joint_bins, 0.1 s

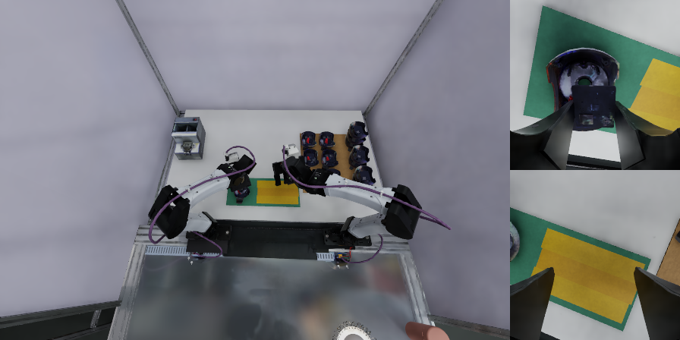R joints 57 79 54 -20 24 29, 240 -29 145, 69 33 -65, 35 -93 -9, 86. L joints -39 74 44 -39 -18 -57, 213 168 69, 44 6 -89, 34 -93 11, 40. Camera -182 57 966, 47 5 -88, 4 -100 -3

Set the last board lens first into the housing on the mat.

128 128 128 128 128 129 253 128 131 129 128 128 128 81
